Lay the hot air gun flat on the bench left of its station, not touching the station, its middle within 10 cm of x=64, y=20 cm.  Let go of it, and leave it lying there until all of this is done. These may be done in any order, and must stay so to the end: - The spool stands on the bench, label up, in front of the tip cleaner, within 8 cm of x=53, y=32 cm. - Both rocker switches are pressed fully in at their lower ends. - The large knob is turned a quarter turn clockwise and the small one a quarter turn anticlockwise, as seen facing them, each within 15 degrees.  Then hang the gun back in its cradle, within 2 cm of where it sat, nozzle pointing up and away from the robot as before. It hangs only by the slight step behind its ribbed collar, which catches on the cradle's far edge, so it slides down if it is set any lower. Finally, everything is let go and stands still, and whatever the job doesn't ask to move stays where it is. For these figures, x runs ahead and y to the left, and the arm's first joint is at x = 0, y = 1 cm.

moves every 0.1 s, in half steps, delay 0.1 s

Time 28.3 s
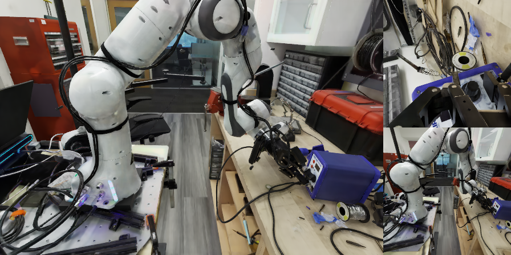C526 R599604366542528413506594533036e510488391

R499502504
R499502504
R500502502
hold
R500502502500500500464
R500502502500500500464
R500498498498500500469
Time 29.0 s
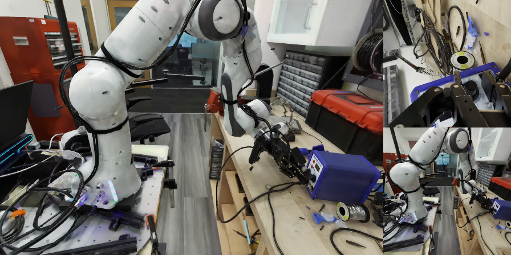C526 R599605367542529414506594534027e510488391

R499496496498500500479
R500500498500500502484
R500500498500500502484
R500500498500500502484
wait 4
R500500498502500500490
R500500498506500499490
R500502498514500499490
R500502498523500496490
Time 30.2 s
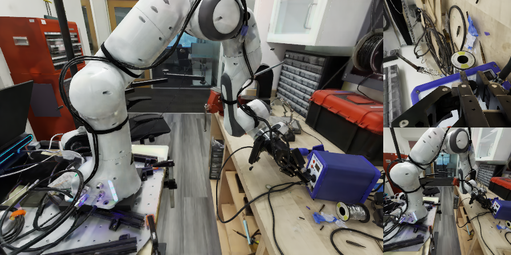C526 R599604367542528414507594534017e510487391

R500504500534500494490
R498504500540500493490
R494504501546500492490
R492504500549502491490
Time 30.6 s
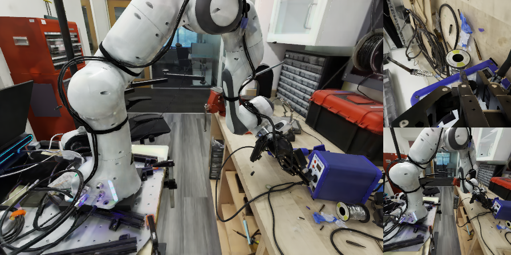C526 R601605367543538418509589546017e508483388

R489504502551502491490
R487504502551500491490
R487504502551500489490
R487504504549500489490
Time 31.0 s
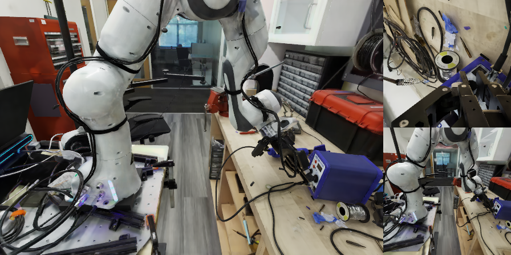C526 R601605367544555429512575565017e505477381

R487504504549500491490
R487504504547502490490
R487504504547502490490
R487504504545502490490
